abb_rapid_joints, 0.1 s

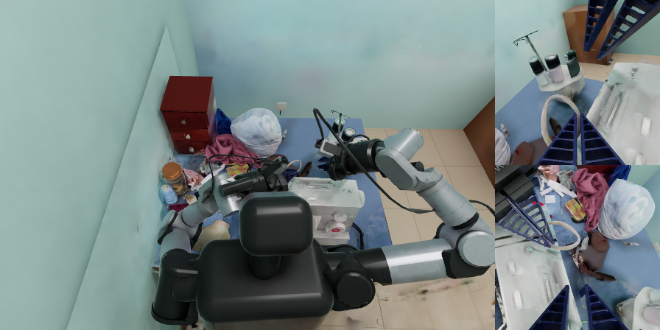R joints 39 -107 -83 -119 53 -70 58, 350 -223 395, 44 50 -75, 89 -38 26, 19. L joints -54 21 -25 -134 43 73 81, 349 -148 351, 41 -87 -26, -91 -38 -15, 6. Camera -159 40 1179, 55 -2 -83, -6 -100 -1
T_ROB_R: MoveAbsJ [38.9,-107.0,-82.9,-118.7,52.5,-70.2,58.1], vmax, fine, tool0;
T_ROB_R: g_MoveTo 19.1;
T_ROB_L: MoveAbsJ [-53.5,21.1,-25.1,-133.5,42.7,73.4,80.8], vmax, fine, tool0;
T_ROB_L: g_MoveTo 6.0;

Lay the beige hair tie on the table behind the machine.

T_ROB_R: g_MoveTo 20.0;
T_ROB_L: MoveAbsJ [-60.6,18.3,-27.4,-129.7,44.5,77.3,80.0], vmax, fine, tool0;
T_ROB_L: g_MoveTo 0.0;
